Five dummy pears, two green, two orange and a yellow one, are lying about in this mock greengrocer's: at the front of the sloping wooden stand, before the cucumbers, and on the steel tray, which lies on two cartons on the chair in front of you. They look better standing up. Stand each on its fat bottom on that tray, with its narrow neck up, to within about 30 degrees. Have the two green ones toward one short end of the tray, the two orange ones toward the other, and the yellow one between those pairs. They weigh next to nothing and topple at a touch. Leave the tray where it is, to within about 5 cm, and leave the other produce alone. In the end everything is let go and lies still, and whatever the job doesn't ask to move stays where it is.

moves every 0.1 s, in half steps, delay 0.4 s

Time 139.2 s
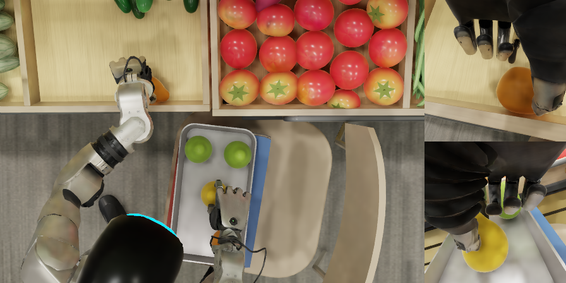C597 R465799195456590506475494403035e480743129 L426794255506590456464543583068e408743212

L495510489496500502493
L496508491496500502493
L496508491496500502493
L496508491496500500493
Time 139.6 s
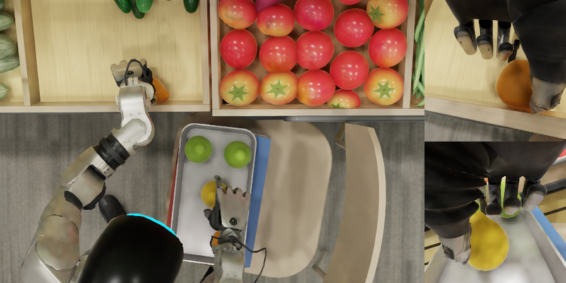C597 R465799195456589505475493403062e480743129 L426796254506590457464542583063e409744211

L498506490496500500493
L497506493496498500493
L497504493496498502495
L497504493496498502495
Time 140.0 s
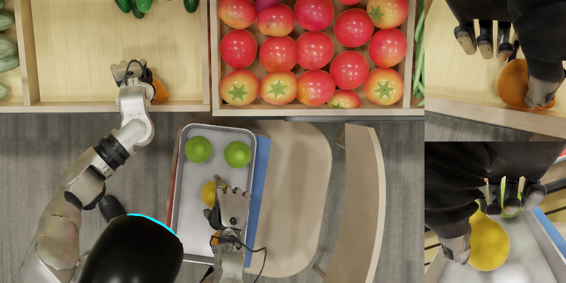C597 R464799195455589505475493403063e480743130 L426796254506590457464542583054e409744211

R504488498 L499492492497498499507
R506478499 L499480494497498497500
R509468501 L501470493498500494500
R511468500 L506468493497500493500
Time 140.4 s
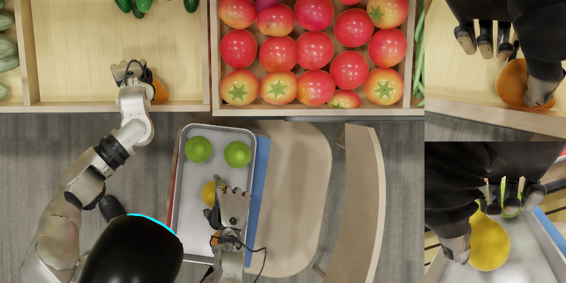C597 R464799195455589505475493403063e480743129 L426796254506590457464542583053e409744211

R513468499 L511468495497502493500
R509472501503498501500 L514468492496502486500
R508474503504496500500 L518466490497500477500
R507476501505496502500 L519466490497500473500
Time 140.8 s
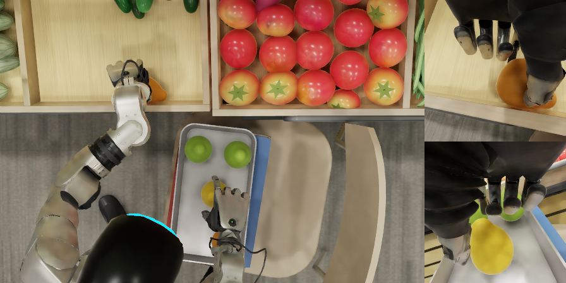C597 R464796195454589505476493403063e481742128 L425793254507590456463543582052e406744211

R504478500507494501500 L523468488496500469500
R503480503508490503500 L526468485495500467500
R502482504510490502500 L526470485495500467500
R502482504510490504500 L525472483497502467500
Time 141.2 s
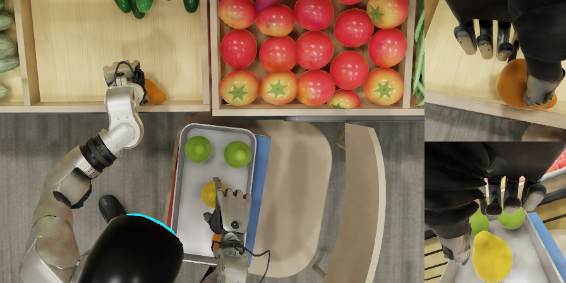C597 R465791195453588506478495403063e483740126 L425788253513588455466547582052e402743211

R502482504510490504500 L523474482499502466500
R502482504510490504500 L523474484499502468500
R502482506510490504500 L521474489503500471500
R502480506510488504500 L519476490505500472500
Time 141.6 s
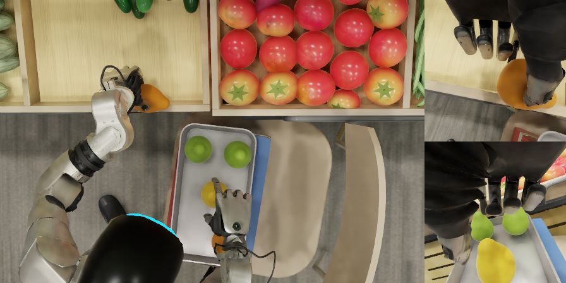C597 R465788195452587507484499401063e485739126 L427784249529583452473556579052e398744209

R504482505510490502500 L518478490506500473500
R504482505510490502500 L518478490506500473500
R504482505510490502500 L518482490507500475500
R504482505510490504500 L516484487507500475500
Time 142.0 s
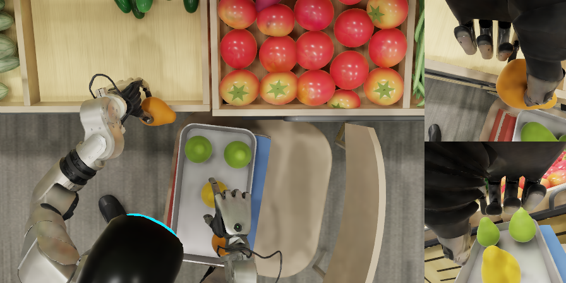C597 R465785196449585508491504401063e488738126 L430783242543572446484565574052e395746204

R504484505510490504500 L515484489507500475500
R506484504510490502500 L515484489506500478500
R506484504510490502500 L515486489506502478500
R506482504510490504500 L515488485506502478500
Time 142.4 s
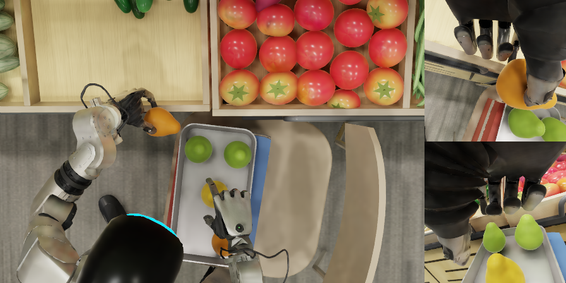C597 R465782196446584509498509400063e492737126 L432782237553564444494569573052e393747198

R504484505510490504500 L515490485506502478500
R507484506510490502500 L516490487506500478500
R507484506510490502500 L516490487506502478500
R507482506510490502500 L515490485506502478500
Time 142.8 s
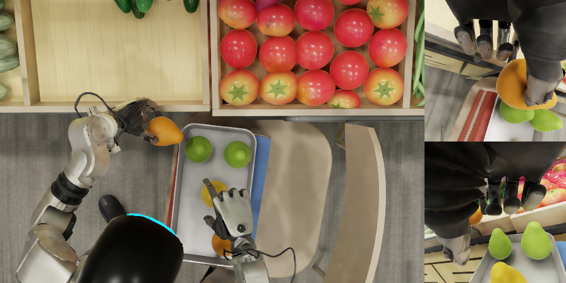C597 R465779197443582510504516401063e495736127 L434782232560556443502570571052e393749192

R507484506510492504500 L515490485506502478500
R507482506510492504500 L515490485506502478500
R509484505510490502500 L517492484504502479500
R507482506512490502500 L516494482503502477500
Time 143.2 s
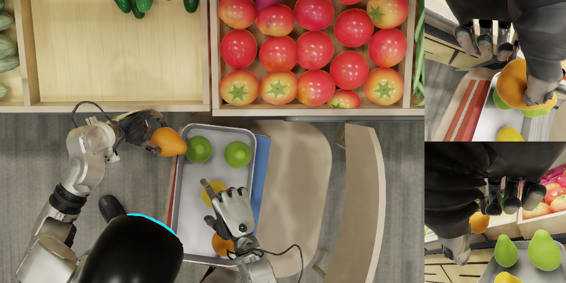C597 R464777197441580511511521403063e497735129 L436782227566547441512571570052e393750186

R507482506510490502500 L516494480501502478500
R507482506510492502500 L516492482503504477500
R509482507510492502500 L518492481502504475500
R509482507510492504500 L518492481501504476500
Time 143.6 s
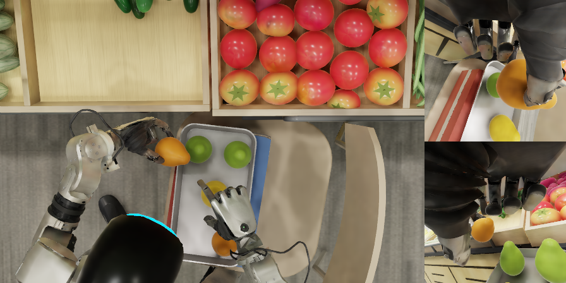C597 R464774197438577511517528405063e500735130 L439782222570538439522570568052e393750181

R510482509510490504500 L516492482501502476500
R509488507507494501500 L511492491502500484500
R509490505507496501500 L512490493502500484500
R509488505507496501500 L514488492503502481500
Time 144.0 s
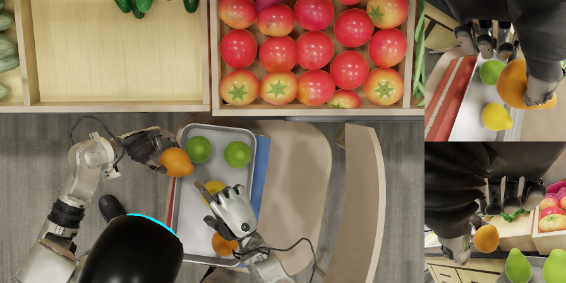C597 R464771198435575511523533409063e502734132 L441783217572527436533568566052e393750178

R509488507507496501500 L515488489502502480500
R509488507506496499500 L513488490500500480500
R510490509506498499500 L513490495500500485500
R510488509507496501500 L515484494500502480500
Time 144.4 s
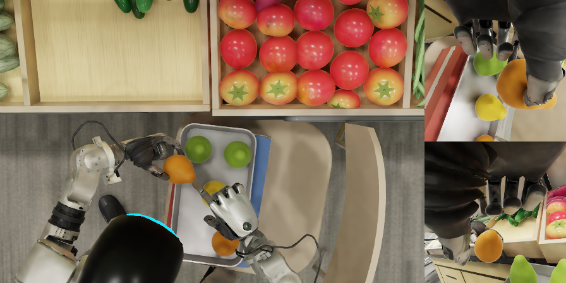C597 R464769198433573511527538412063e503734134 L443782214573518434541566563052e393749176

R510484509510492502500 L519480490498504475500
R510482509510492502500 L523476488498504470500
R509486507507494501500 L517480495500502478500
R509492505 L513484499503500486500
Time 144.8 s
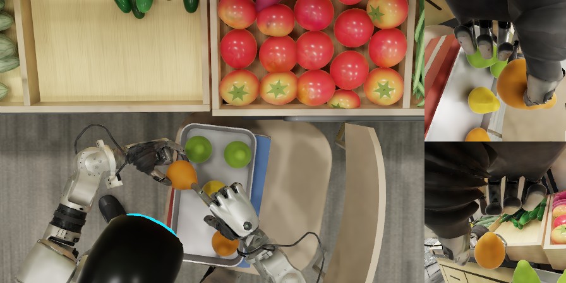C597 R464767198432572511530541414063e504734136 L445781211573510433548563561052e394750175

R509494507 L510486502502500490500
R509494507504502500500 L510488502503500492500
R509494507 L510488502503498492500
R510494509504500498500 L510488504503498492500
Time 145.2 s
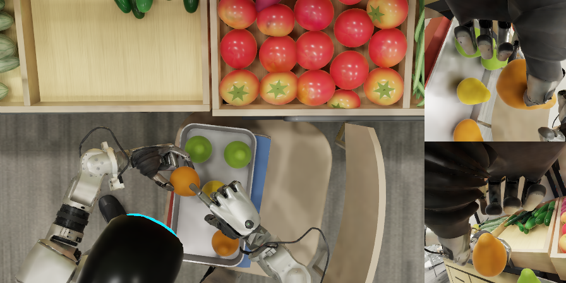C597 R464765199430571510534545418063e506734138 L447779209572499430557558558052e395750175

R509494507 L510488504502498490500
R506494504502498499500 L508488503502500490500
R503494503 L510488502502500490500
R502496504503498501500 L510488502503500492500
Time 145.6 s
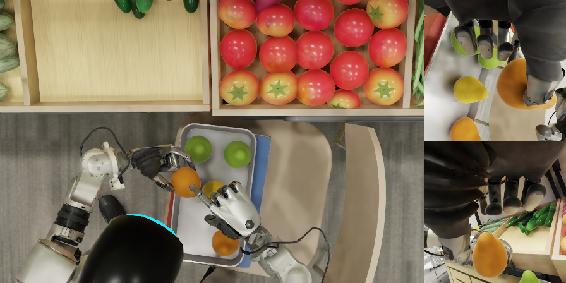C597 R464765199429570510534547418063e506734138 L448779209571497430559557558052e395750175

R501496502 L510488502501498493500
L508488503501498493500
L507490506502498495500
L507492506504498494500
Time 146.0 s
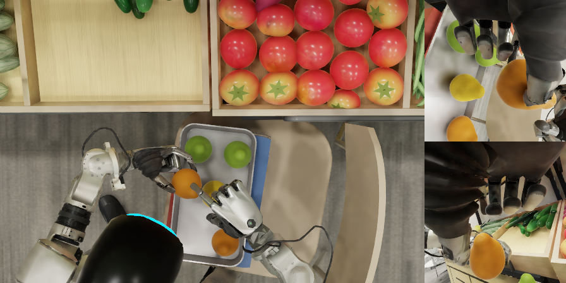C597 R465764200430570510536547419063e507734139 L448778208570494429561555557052e396750175

L507492506503498497500
L506492504
L504494505
L502496504
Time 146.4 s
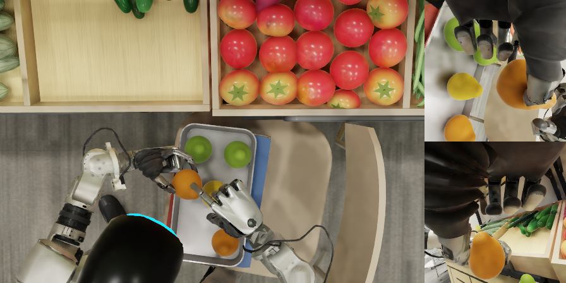C597 R465764200429570510536548420063e507734139 L449777208570493429562555556052e396750175

hold
hold
hold
R496504506500498504496
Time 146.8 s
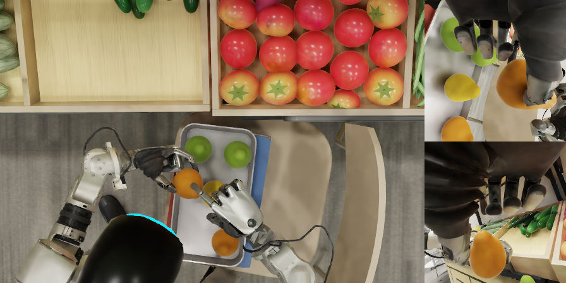C597 R465764200429570511536548420063e507734139 L449777208571493430562554557052e396750175

R491510510499496507500
R488514512495496509500
R487516510492496508500
R489514509494496507500
R489512509495496509500
